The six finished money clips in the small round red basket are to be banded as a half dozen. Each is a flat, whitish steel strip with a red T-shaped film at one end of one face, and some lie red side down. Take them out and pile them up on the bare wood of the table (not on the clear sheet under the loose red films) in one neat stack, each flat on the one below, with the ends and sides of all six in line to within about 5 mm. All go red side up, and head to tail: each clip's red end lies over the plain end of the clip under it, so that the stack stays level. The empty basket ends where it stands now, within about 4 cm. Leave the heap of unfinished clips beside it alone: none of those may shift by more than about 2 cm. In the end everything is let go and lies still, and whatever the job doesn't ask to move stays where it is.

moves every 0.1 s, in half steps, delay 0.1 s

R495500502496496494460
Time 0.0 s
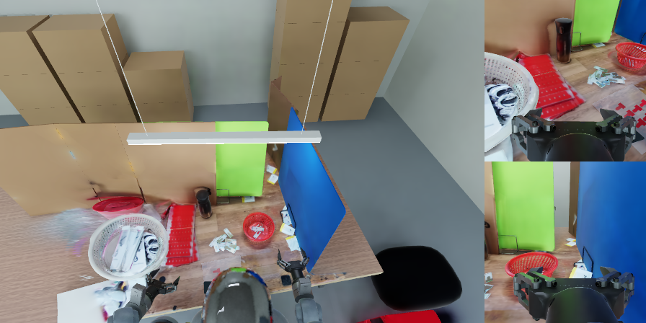C547 R561786383491526596599497510103e571765219 L424790353525559577595499470103e433753209

R492500503490494489460
R486496507486490482460e576500527
R481492507485486480460e590500538
R478492509483482474469
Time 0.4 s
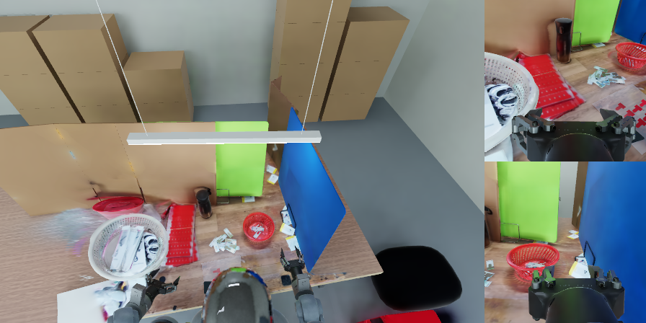C547 R559787383489537592598487517050e580765224 L424790353525559577595499470103e433753209

R476492509481480474481
R475490510482478476494
R477490511482476476500
R479492512482474476500
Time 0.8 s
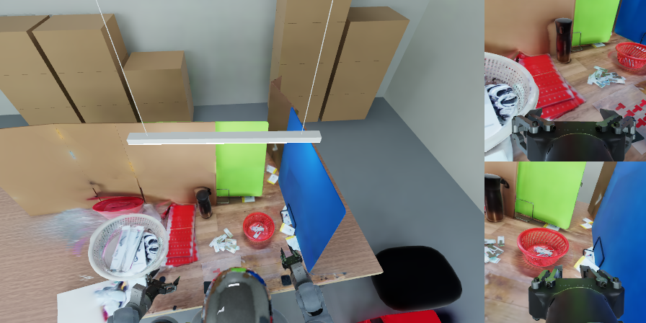C547 R554786385483551585592477532032e603758242 L424790353525559577595499470103e433753209

R485504504478470467500e745294717
R491506505478470467500e660302699
R496498509481470469500e583336656
R490496513484470477500
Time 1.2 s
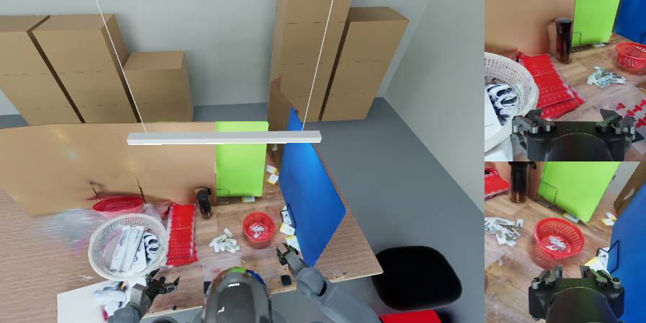C547 R549788385477567571577468555032e636729274 L424790353525559577595499470103e433753209

R489494515485470480500
R491494515485468480500e508386596
R488496516483466479500e496384593
R493496519483466479500e485380597
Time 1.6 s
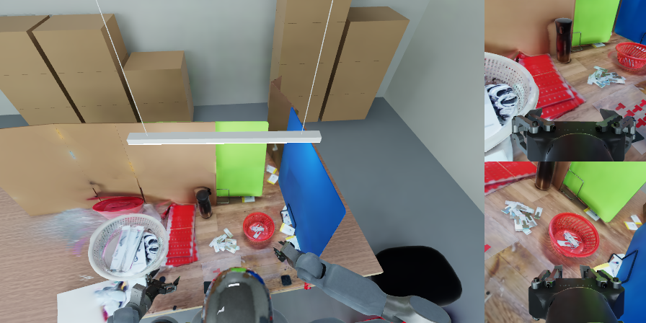C547 R544789385472577558560467573032e639708294 L424790353525559577595499470103e433753209

R495494520482466476500e475380596
R504494524482474472500e455366605
R508494530487484472500
R508500526489490468500
